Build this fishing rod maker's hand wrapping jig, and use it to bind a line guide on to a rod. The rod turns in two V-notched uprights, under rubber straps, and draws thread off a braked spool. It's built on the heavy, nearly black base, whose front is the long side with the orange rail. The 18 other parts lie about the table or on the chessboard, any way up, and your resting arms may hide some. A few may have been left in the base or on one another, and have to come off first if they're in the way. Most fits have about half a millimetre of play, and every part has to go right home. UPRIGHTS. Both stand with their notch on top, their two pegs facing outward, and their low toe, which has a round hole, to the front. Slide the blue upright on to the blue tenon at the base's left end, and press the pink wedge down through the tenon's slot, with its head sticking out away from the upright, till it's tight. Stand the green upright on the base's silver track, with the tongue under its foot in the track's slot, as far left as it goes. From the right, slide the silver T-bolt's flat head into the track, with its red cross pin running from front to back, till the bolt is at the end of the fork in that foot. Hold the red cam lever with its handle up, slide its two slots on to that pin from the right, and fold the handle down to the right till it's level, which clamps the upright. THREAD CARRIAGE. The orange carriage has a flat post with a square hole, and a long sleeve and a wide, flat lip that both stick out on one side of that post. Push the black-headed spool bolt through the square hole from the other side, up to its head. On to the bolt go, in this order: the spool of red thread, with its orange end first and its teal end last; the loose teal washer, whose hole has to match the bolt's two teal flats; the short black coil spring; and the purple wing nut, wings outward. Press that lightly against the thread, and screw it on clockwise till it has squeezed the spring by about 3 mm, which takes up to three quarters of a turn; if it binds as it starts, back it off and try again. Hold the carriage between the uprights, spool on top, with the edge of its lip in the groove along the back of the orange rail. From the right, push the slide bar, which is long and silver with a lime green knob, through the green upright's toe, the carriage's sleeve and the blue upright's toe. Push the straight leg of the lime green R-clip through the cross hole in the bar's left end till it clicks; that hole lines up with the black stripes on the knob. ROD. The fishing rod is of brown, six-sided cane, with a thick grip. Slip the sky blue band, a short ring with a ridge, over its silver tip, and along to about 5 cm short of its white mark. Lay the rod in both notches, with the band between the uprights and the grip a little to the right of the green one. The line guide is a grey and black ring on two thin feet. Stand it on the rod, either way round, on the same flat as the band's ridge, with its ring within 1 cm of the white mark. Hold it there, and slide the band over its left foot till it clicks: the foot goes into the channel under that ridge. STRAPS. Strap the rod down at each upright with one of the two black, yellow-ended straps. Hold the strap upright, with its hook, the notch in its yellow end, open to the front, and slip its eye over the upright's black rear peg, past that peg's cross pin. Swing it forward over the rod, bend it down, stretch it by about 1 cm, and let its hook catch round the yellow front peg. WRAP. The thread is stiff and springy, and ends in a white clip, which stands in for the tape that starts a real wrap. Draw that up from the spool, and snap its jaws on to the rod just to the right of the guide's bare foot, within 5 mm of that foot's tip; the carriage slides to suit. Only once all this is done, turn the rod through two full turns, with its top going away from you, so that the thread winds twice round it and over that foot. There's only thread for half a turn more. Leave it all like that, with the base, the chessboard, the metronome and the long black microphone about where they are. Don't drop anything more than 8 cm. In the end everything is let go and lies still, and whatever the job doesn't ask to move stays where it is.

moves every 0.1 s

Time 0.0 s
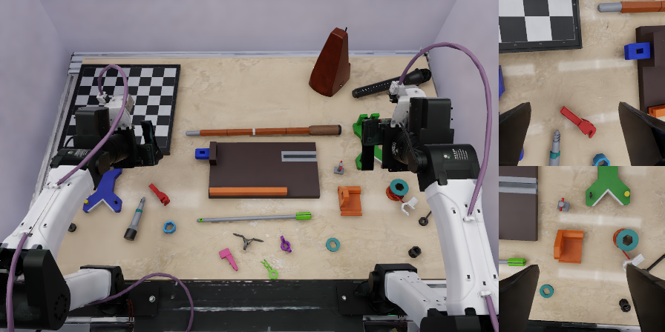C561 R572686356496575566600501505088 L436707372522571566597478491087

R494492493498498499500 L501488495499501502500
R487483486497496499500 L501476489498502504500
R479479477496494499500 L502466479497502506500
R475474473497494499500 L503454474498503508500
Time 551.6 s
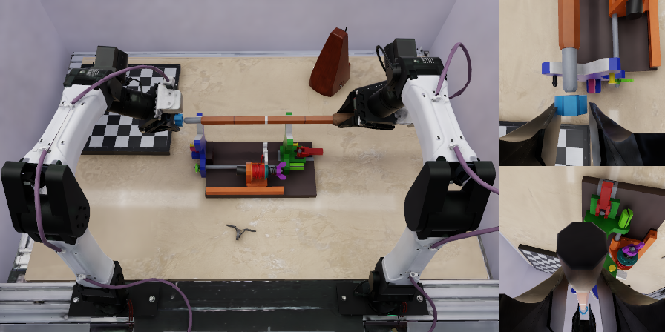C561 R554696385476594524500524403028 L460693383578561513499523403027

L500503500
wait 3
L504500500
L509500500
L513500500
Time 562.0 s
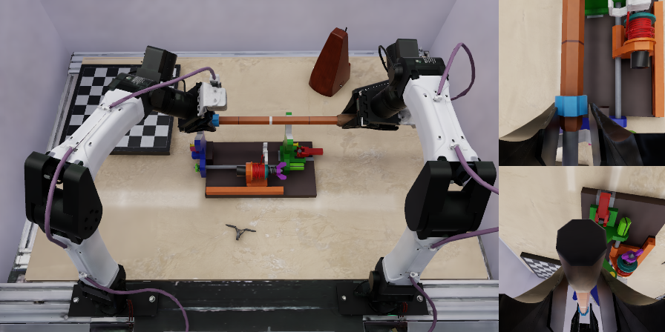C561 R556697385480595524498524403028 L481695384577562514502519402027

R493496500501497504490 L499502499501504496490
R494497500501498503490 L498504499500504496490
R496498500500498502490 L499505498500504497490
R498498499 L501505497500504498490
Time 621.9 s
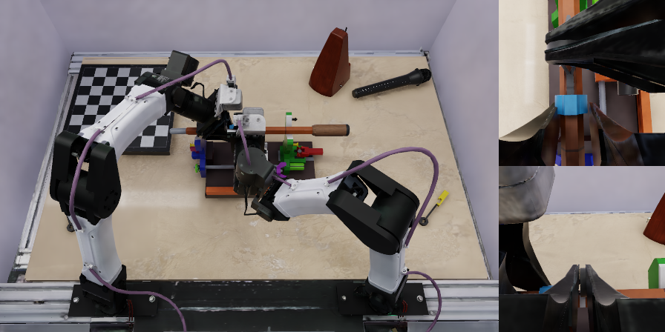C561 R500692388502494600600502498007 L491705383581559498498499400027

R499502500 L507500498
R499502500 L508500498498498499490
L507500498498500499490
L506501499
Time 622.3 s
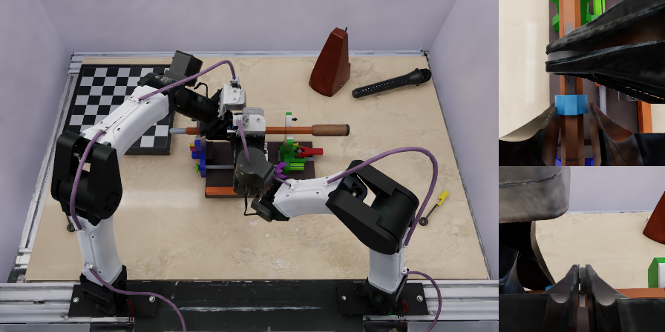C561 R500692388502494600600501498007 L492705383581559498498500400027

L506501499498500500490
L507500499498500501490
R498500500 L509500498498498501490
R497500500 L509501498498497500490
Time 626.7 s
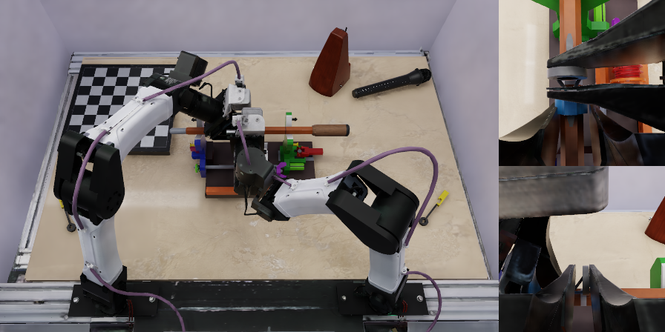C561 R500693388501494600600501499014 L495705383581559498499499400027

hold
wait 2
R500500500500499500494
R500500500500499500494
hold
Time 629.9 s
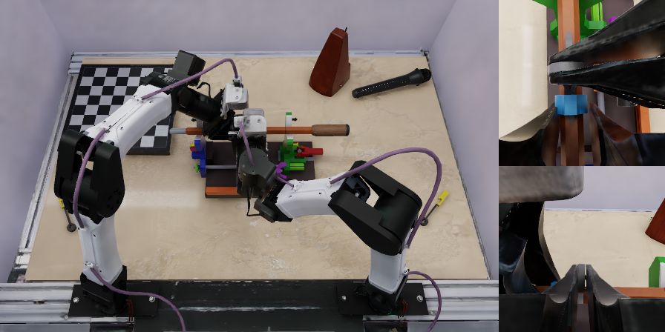C561 R500693388499495600600500501008 L494705383581558496497498400027

R504498500 L498500500
R504498500 L497500500
R504498501 L498500500
R504498501 L498500500
R503498501 L498500500
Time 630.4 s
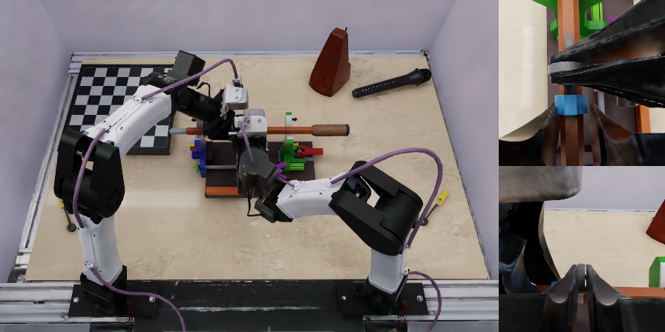C561 R500693388498495600600500502008 L494705383582558496497498400027

R503498501 L498500500
R503498501 L498500500
R503498501 L498500500
R503498501
R503498501
R503498501
R501499500500500500500
R499500499
R499500499500500500514 L499500500499500501519
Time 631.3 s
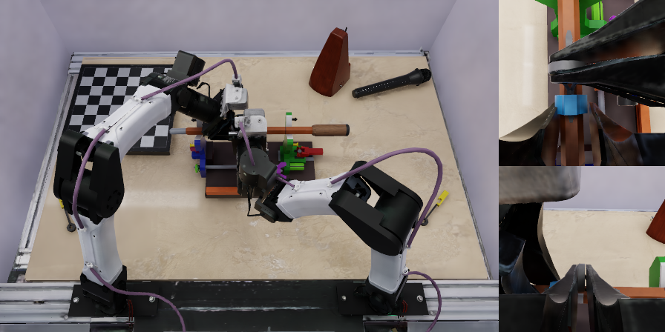C561 R500693388498495600600500502009 L494705383581559497498498400028

R499500499500500500514 L499500500499500501519
R498500499500499500511 L500499500499500500516
R492502497500497499500 L509492504503502495500
R491503497500496499500 L513489505505503493500
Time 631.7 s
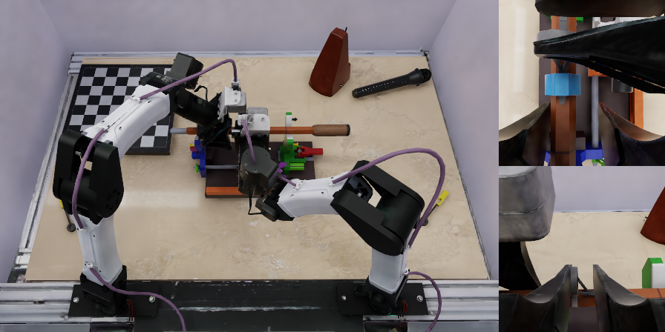C561 R502693389501494600600501499021 L490708381577564497501493400045

R491503497500496499500 L513489506505503493500
R492503498500497499500 L512489505504503493500
R494502493499497499500 L508486502503503494500
R495501487 L503482501502503496500
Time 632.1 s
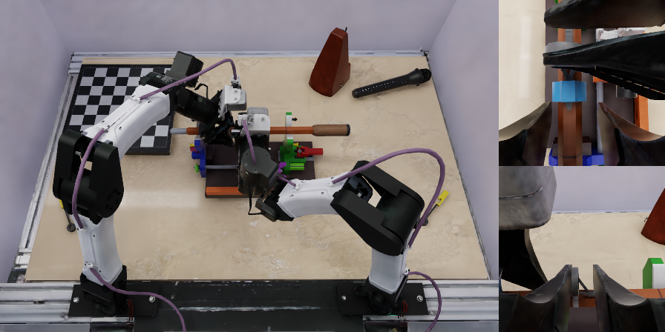C561 R502693388501494600600501499021 L492706382579561497500496400045

R496499479 L496477500501502497500
R498495473 L491470500
R500492473 L487468500
R502493474 L485468499
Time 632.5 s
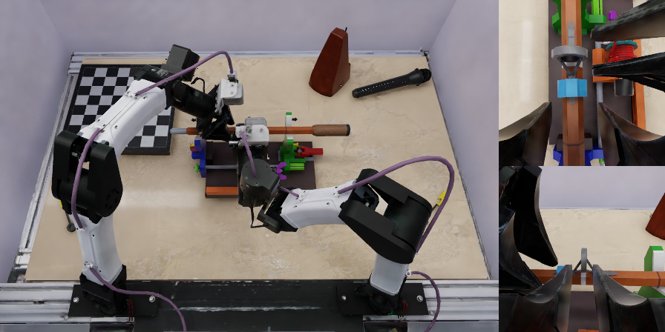C561 R500691380497494600600502503021 L490701383580560497499497400045

R504497484499502498500 L477470504499494502500
R504501492499502497500 L470472509498489504500
R504503498499502497500 L460477511497483506500
R503504499499502497500 L452479511496478507500
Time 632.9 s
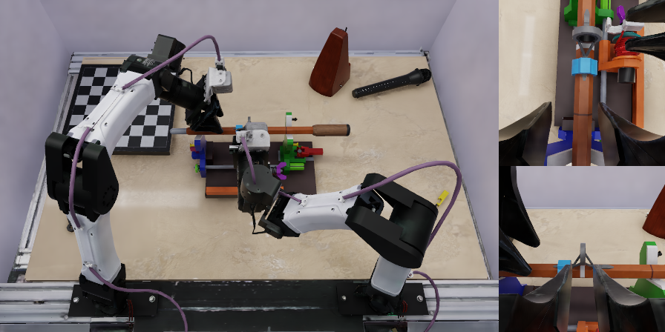C561 R501690378498494600600502502021 L483697387579561502507494400045

R502504499 L458482507497480507500
R501504499 L456485501497480507500
R500503499 L454492496496479508500
R499503499 L456498494495480508500
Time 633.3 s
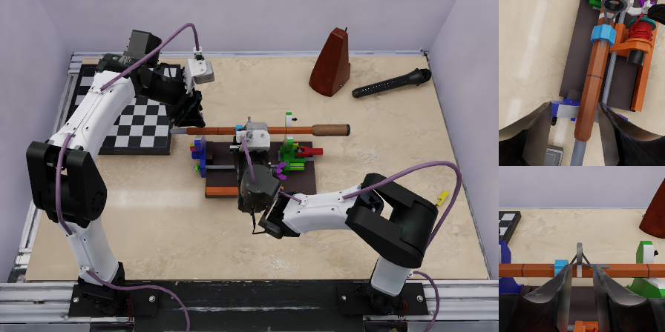C561 R501690377499494600600501501021 L472693388575565514525492403045

R499503499 L452500495495479508500
R499503500 L451501494496479507500
R499503500 L454502493497480507500
R499503500 L452502491498479507500
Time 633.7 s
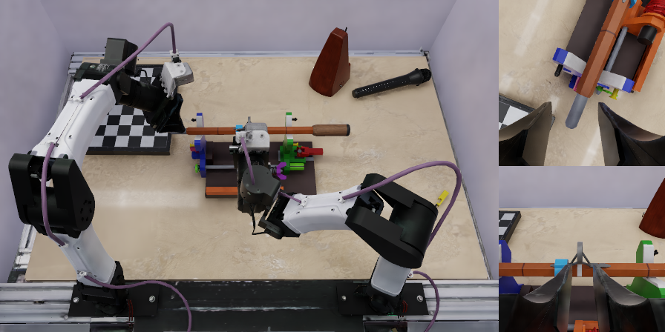C561 R501690377499494600600501501021 L461695386569569521540488409045

R499503500 L452501491499479507500
R499503500 L453502490499479507500
R499502500 L452503489498479507500
L452505488498479507500
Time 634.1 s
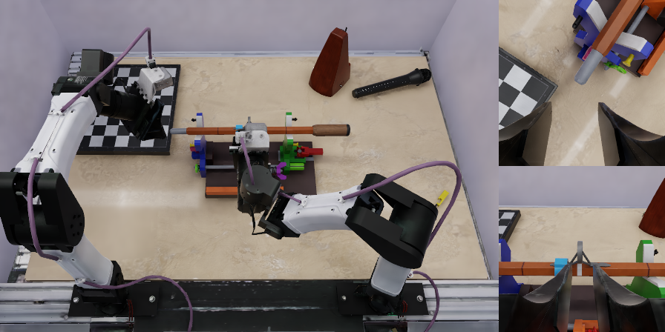C561 R501690377499494600600500501021 L447697382561573532557488419045

L453506486498479506500
L452507483498479506500
L452506482498479506500
L455506482498479506500
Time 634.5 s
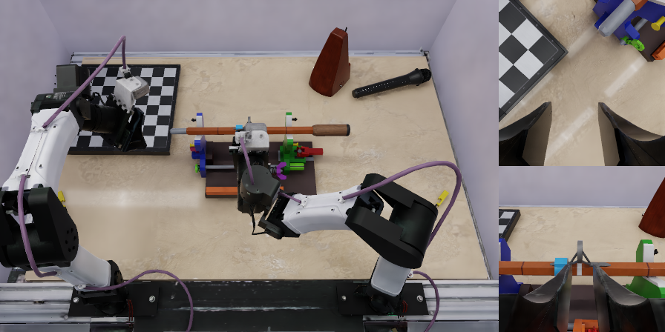C561 R501690377499494600600500501021 L434700377552576540572487432045

L455507480498479506500
L455509478497479507500
L456508478497479506500
L457509476497479506500
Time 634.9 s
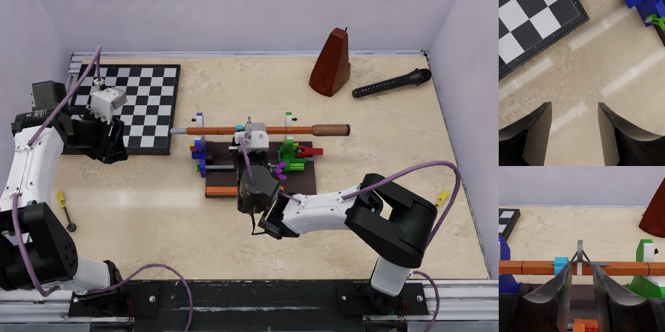C561 R501690377499495600600500501022 L423703371542579546583487446045

L457510475497478506500
L460510475497479506500
L460509474497479506500
L460509472497478506500
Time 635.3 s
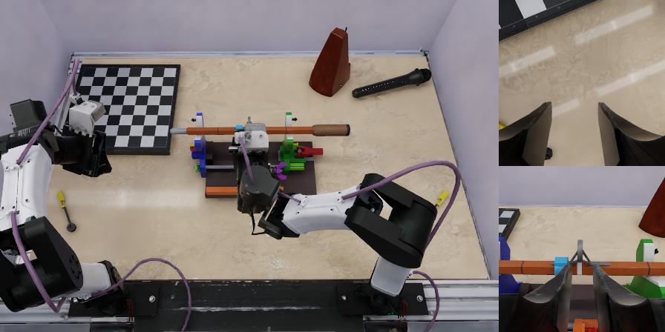C561 R501690377499495600600500501022 L412706363530581550592488463045

L463510473496480506500
L464511471496479506500
L464512469496478506500
L469511471496480505500
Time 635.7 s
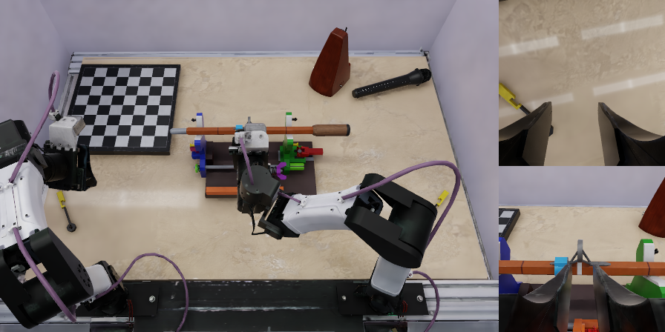C561 R501690377499495600600500501022 L403710355519583553598489482045

L469511470496478505500
L469512469496477505500
L474512473496480505500
L475514470496477505500
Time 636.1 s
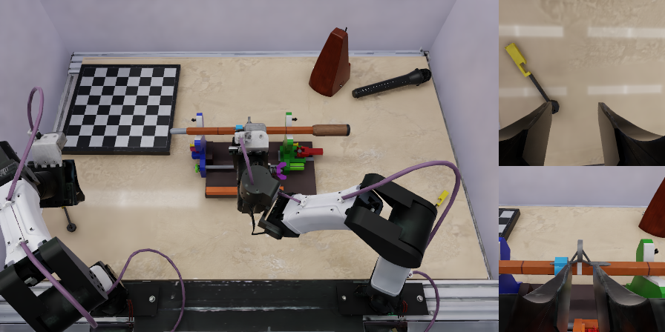C561 R501690377499495600600500501022 L396713347507585553600491501045

L477514472496477505500
L480512475496480505500
L482512477496479505500
L485511480497480505500
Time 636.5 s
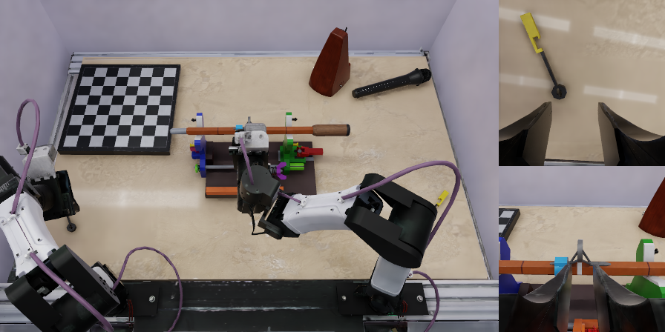C561 R501690377499495600600500501022 L392717341497586551598493518045

L487513479497480505500
L487509483497483504500
L489508487497485504500
L491508489497486504500
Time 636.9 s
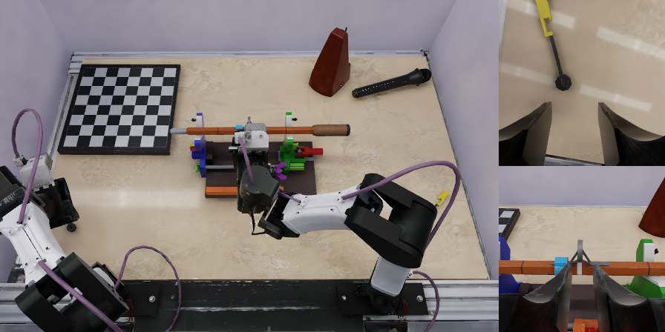C561 R501690377499495600600500501022 L391720337490586549596494529045

L494510488497486504500
L495508489497487504500
L494507491498487504500
L494507491498488504500
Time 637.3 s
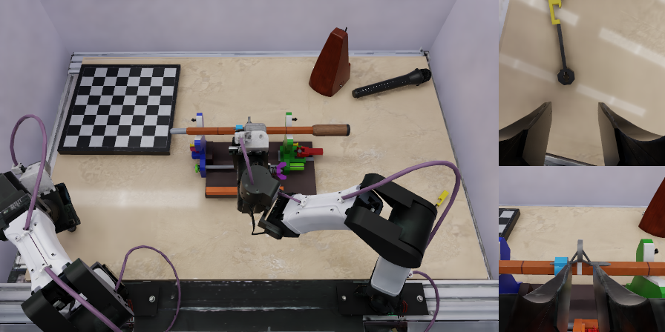C561 R501690377499495600600500501022 L391723334485587547592495539045

L495506492498489504500
L495504494498492504500
L494501497498494504500
L494501497498495504500
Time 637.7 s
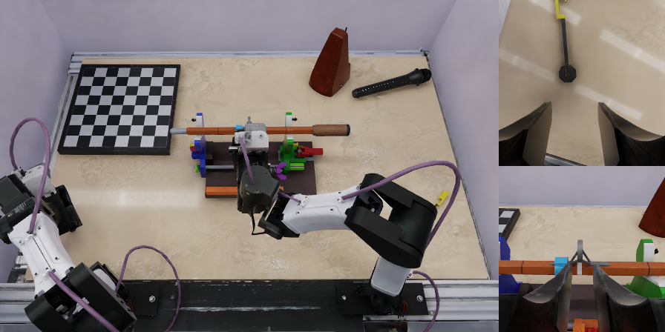C561 R501690377499495600600500501022 L391724334482587546590496543045

L495501497498496503500
L495501497498496503500
L496501497498497503500
L497500498
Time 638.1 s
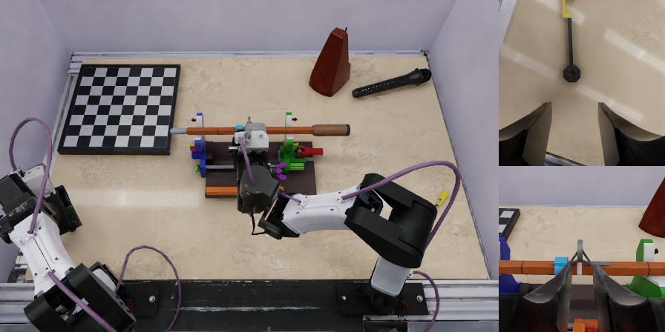C561 R501690377499495600600500501022 L391724333479587544589499546045

L498500499
hold
hold
hold
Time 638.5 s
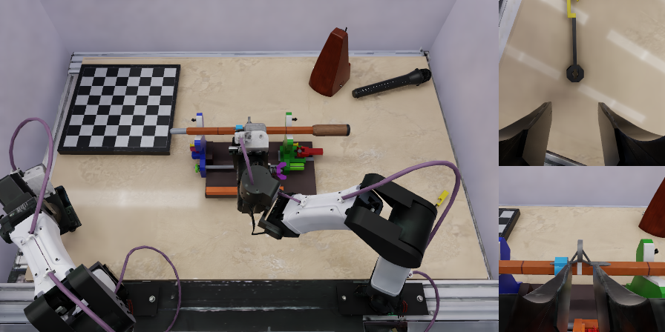C561 R501690377499495600600500501022 L390724333477587543588500547045

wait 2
L499509504
L497517507
L497518507
L496517508
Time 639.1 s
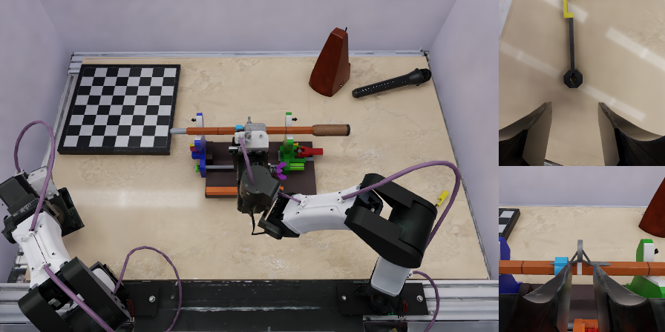C561 R501690377499495600600500501022 L390729334478588542589500546045

L494513510
L494512510502500502500
L495513509
L496509506
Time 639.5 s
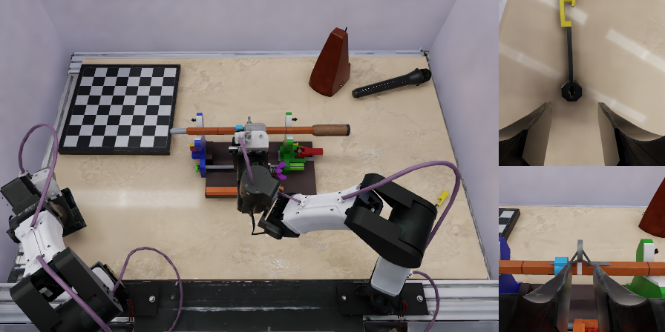C561 R501690377499495600600500501022 L389733336478588543589500546045

L495507506
L496507505
L497509504
L498510503
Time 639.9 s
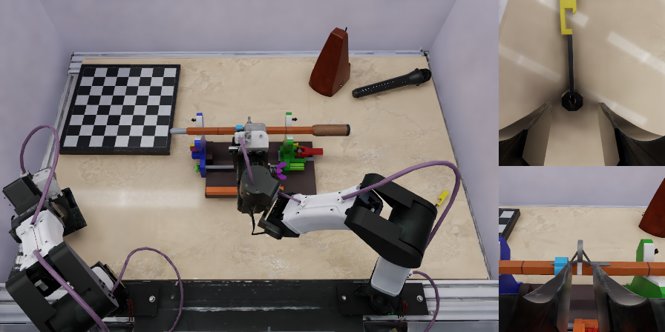C561 R501690377499495600600500501022 L389735337477587543589500546045

L498508503
L498505503
L499504502
L500504500
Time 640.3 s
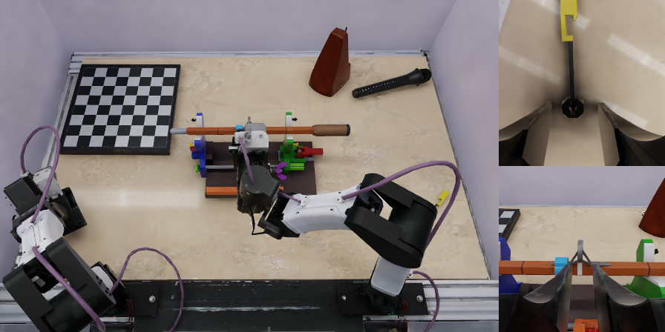C561 R501690377499495600600500501022 L388736338476586544589500546045

L501504499
L501504498
L501504498
L501504498
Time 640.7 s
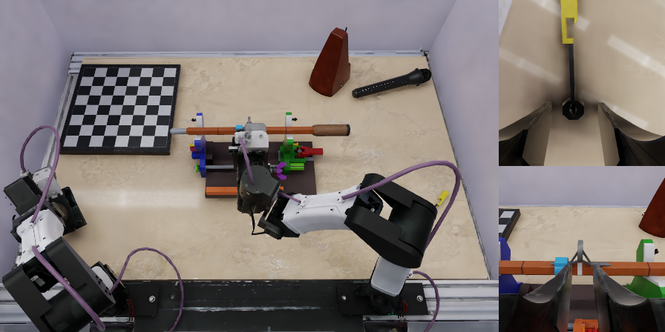C561 R501690377499495600600500501022 L388736338476586545589500546045

L502504497
L502504497
L502504497
L502504497
L502504497
L502503496
L502503496498500499464
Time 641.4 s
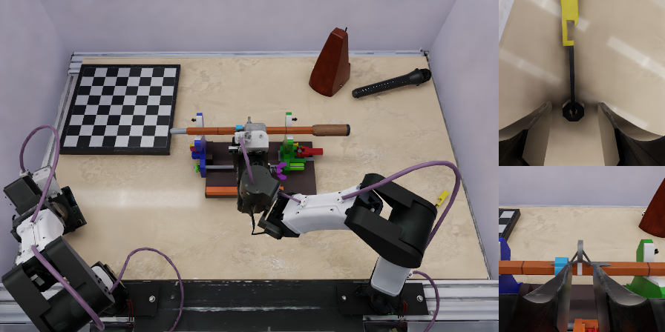C561 R501690377499495600600500501022 L387736339476586545589500546040

L502504496498500499464
L502504496498500499474
L501503495498500500490
L501503495498500500490
L501503495498500500490
L501496495
L501488495
L501481495
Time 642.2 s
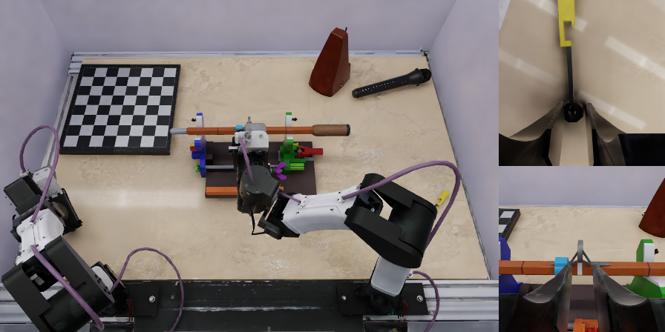C561 R501690377499495600600500501022 L388736338477586545588499547020

L501474495
L500475498
L497478502
L496483504
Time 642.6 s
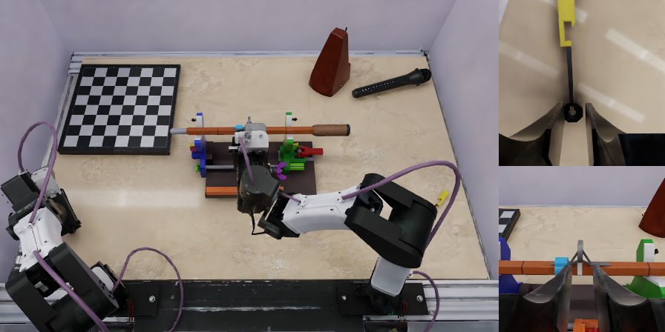C561 R501690377499495600600500501022 L389733336478588542588499547020

L496485505502501502490
L494484507503501503490
L493484508504501503490
L493485508504501503490
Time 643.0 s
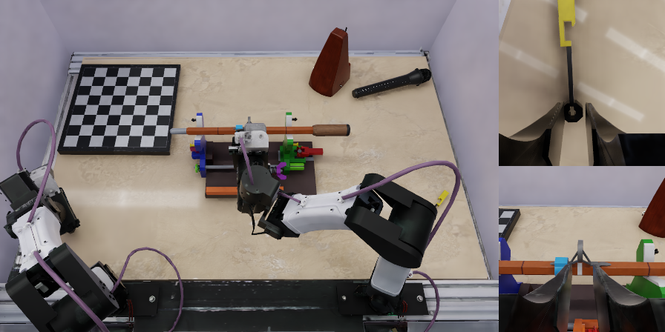C561 R501690377499495600600500501022 L389731337478588542588500547020

L496490505503501503490
L499496502
hold
hold
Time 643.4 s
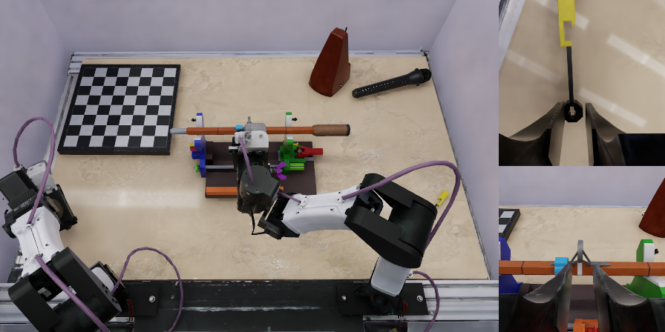C561 R501690377499495600600500501022 L388729338476587544588501547020

hold
hold
hold
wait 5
R513493500499497499516 L507493501505505499490
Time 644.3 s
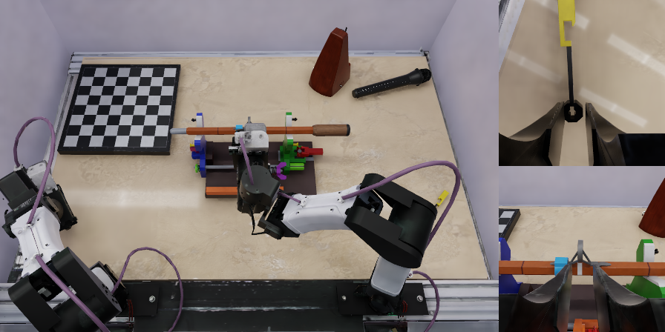C561 R501690377499495600600500501022 L388729338476587544589501546020

R526486500499495498516 L514485502510511498490
R526486500499495498512 L514486502510510498490
R533480497497492498500 L521486502511511497490
R532481495495488495500 L527491501509512496490
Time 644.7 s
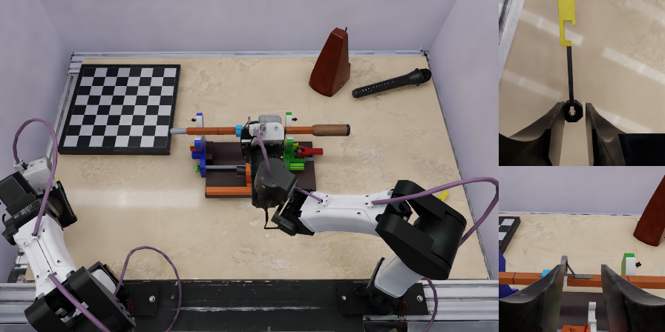C561 R508682377495494600600500505037 L391723340479580556593498537020

R535486492492485491500 L533491501509514495490
R526494493493488492500 L527495500507511495490
R521497491490485492500 L533494502508512494490
R518503490487482489500 L540494503509513494490
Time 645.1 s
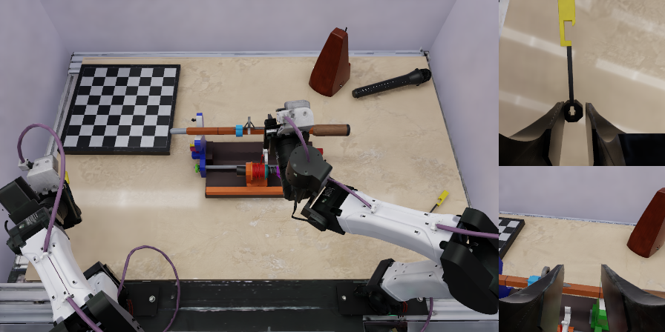C561 R517673376485497599599498515037 L397718340486574566596494528020

R520502490486482488500 L543493503509514494490
R520487488486482492500 L545489504511514494490
R512480485486481495500 L546489504510512493490
R509485485485481495500 L545492504509511492490
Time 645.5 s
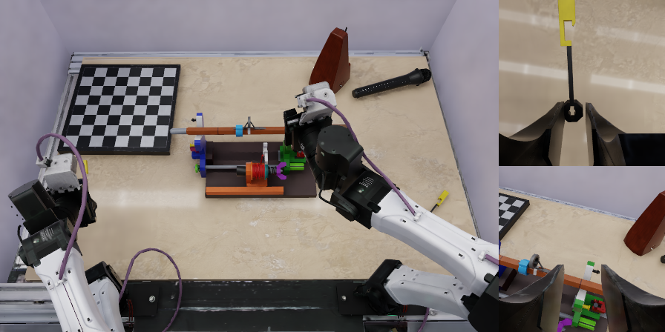C561 R524667375473506596596494527037 L407712342494565576599494513020

R507490483483481495500 L547492503509511491490
R506493481481481495500 L544491504509509492490
R504491480481482496500 L543490504509509492490
R503489479481483498500 L541489506509508493490
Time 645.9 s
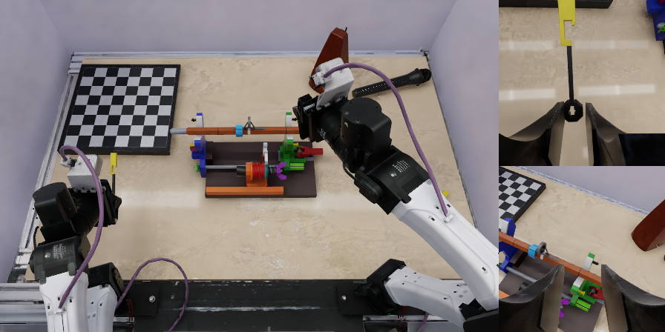C561 R527658372459520589590495543037 L425707343514554583599489491020

R500491478481483499500 L537487508510505494490
R499495479480484499500 L534485511511504495490
R496496478479484500500 L533482513513503495490
R494494477478485501500 L531479515514502495490
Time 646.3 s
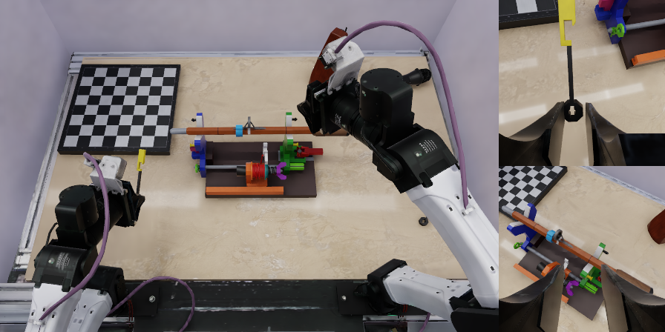C561 R528652369449531580585501553037 L438703343527548583596487476020

R493493477479486502500 L529478516515501495490
R489494477479487502500 L531475517516502494490
R487497477478487503500 L531475518516502494490
R486498478479488503500 L530476518515502494490
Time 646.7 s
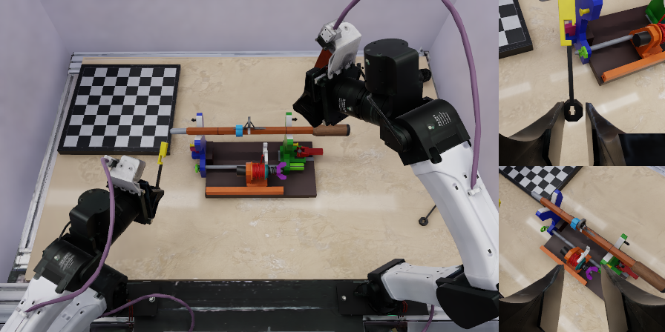C561 R524646364438544565576514563037 L451697344540535585592489461020

R479502480478489504500 L532475518516504495490
R473505480478490505500 L534473518517505494490
R470505481479490505500 L533473516516505494490
R467508483482491505500 L535471516517507494490
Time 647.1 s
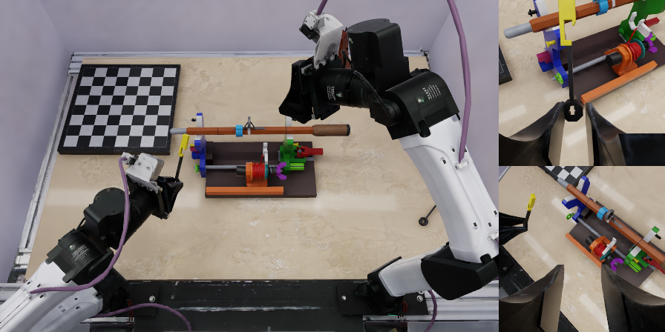C561 R516646362432552551570527566037 L462692346549524584587491451020

R466509485484493505500 L537469515518508495490
R470508488487495505500 L534471513518508495490
R480503491491497505500 L537469512519509495490
R490499494495499504500 L537467511519510494490
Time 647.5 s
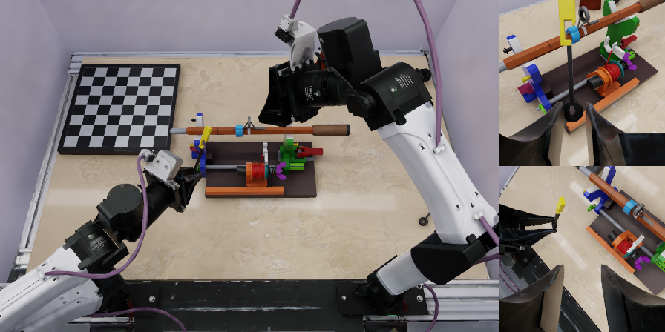C561 R508650359429556541567536565037 L472688349557515581582496443020

R497495495498499503500 L535467510518510494490
R498494495499499503500 L535467508518511494490
R498494495500499503500 L534464506518511493490
R498495495 L533462504518511492490
